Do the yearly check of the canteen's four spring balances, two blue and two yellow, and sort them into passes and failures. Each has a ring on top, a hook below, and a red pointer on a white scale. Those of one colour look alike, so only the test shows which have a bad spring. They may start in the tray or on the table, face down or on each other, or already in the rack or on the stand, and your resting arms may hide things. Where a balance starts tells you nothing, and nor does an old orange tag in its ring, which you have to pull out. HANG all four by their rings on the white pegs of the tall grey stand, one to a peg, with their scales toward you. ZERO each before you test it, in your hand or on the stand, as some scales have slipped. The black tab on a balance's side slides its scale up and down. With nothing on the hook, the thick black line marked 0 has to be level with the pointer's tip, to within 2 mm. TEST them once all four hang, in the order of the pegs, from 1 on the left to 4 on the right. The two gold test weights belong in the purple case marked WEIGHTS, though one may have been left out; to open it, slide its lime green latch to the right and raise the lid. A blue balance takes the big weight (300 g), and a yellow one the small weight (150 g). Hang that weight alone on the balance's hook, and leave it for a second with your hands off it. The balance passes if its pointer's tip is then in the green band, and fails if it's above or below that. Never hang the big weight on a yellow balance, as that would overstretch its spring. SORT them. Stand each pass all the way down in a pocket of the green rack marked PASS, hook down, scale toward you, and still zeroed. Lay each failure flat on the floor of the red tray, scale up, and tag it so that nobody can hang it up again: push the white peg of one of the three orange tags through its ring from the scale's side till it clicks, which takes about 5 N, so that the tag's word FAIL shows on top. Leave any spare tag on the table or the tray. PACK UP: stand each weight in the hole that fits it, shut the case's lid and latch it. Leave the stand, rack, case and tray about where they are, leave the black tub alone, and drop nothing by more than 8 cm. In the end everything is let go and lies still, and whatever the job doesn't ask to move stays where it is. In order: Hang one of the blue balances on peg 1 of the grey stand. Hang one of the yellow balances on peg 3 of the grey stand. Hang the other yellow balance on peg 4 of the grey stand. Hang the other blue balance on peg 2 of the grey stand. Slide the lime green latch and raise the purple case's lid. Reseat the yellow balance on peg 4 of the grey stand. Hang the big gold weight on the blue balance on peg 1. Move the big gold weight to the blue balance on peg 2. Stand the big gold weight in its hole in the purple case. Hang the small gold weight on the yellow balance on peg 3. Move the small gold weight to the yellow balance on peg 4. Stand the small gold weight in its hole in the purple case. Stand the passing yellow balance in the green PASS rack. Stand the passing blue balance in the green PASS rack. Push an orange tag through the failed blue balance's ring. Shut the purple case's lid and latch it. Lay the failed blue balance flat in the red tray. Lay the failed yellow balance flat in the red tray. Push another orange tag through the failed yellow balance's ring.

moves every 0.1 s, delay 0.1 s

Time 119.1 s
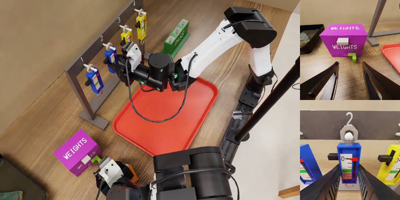C560 R468643374414501552552500586036 L459684294430537562566501575053

L496481494508501506500
L497486494507501504500
L498493495506501501500
L497497499505500500500
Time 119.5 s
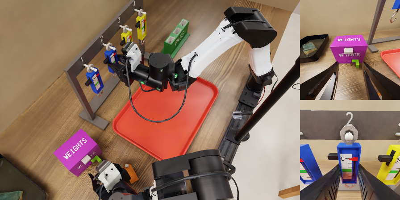C560 R468643374414501552552500586036 L457677292428525565568503574053

L495497502504500500500
L493498504504499500500
L492497505504499500500
L492498504503499499500
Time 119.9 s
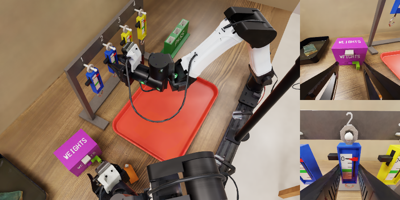C560 R468643374414501552552500586036 L456676293428522566568502573053

L492499501502499499500
L492498499
L493499499
L493498499
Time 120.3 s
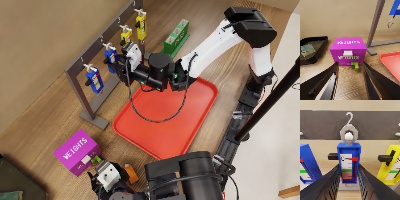C560 R468643374414501552552500586036 L456676293428522566568501573053

L493498499
L494499499
L496500499
L497500499
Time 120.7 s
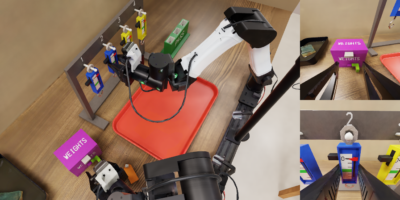C560 R468643374414501552552500586036 L455676294428521566568500573053

L498500499
hold
hold
hold
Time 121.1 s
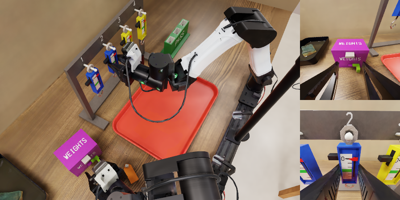C560 R468643374414501552552500586036 L455676293428521566567500574053

hold
R500500500500501500522 L494500505
R500500500500501500522 L487501510
R511498491500500500513 L484502513
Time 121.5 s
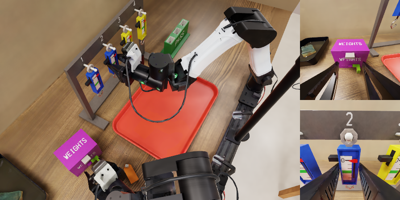C560 R468643374414501552552500586050 L453676294428521566568500574053

R523496481499498500500 L484503511
R527495480 L488503507501499500500
R535491491 L491503505
R540488506499501503500 L493503505
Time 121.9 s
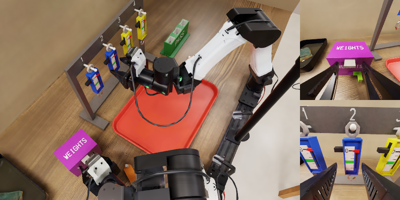C560 R472645370413503549549499587056 L449677299428520567568501573053

R534491510 L495502504
R529495519 L497501501
R528499528
R528500534
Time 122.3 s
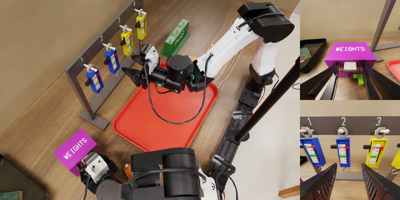C560 R482644373414502550550500586056 L447677300428520566568501573053

R527498534
R526498531501498501500
R525499530
R525500529
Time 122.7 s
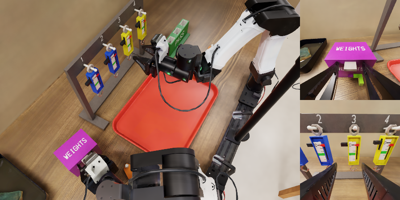C560 R491645386415501553553500585056 L447677300428520566568500574053

R526500528
R526499527
R525499527501497501500
R525499527501497500500
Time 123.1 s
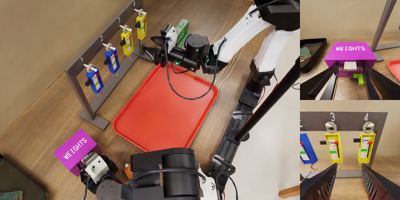C560 R499647398416501554554500584056 L447677300428520566568500574053

R520500521501497500500
R509497516501496501500 L500500500500500500495
R498497512501496500500 L500500500500500500495
R497498506501496500500 L496489504497499498494
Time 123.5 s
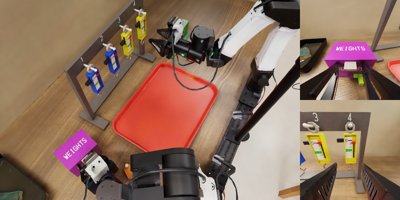C560 R504647408416501554554501584056 L447677300428520566568500574050

R497498500501497500500 L491478507494499496494
R497498497501497500500 L485463511491500498494
R498498498 L478453512489500502494
R498498498 L474457515487500500494
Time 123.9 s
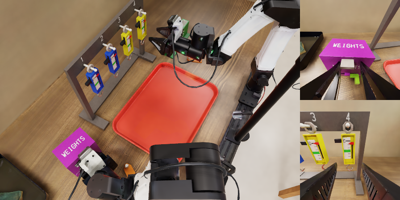C560 R504647409415501552552501585056 L445675303433536565568494573040

R498498499 L473461517486499498494
R499498499 L470470520485500495494
R499498500 L469480523484500492494
R499498500 L468484525485501492494
